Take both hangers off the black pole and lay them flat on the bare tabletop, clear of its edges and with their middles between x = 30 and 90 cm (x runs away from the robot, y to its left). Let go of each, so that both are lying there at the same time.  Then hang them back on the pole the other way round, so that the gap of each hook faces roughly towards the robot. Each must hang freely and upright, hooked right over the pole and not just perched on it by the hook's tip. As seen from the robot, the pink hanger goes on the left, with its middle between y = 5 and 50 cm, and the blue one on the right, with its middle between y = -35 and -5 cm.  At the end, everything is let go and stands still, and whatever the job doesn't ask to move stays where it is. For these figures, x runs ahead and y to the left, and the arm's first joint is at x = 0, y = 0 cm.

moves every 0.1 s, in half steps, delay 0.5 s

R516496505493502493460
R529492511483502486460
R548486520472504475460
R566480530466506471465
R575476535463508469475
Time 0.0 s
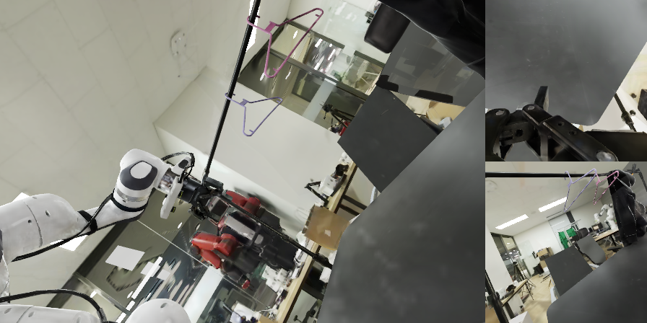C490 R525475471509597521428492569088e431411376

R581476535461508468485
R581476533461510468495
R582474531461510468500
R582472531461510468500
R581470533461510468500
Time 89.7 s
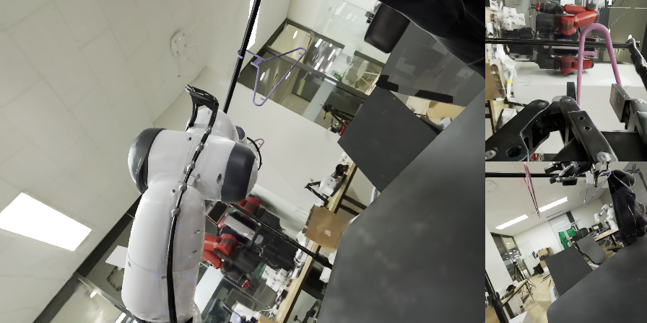C490 R564450530488501599500400501040e522465364

done
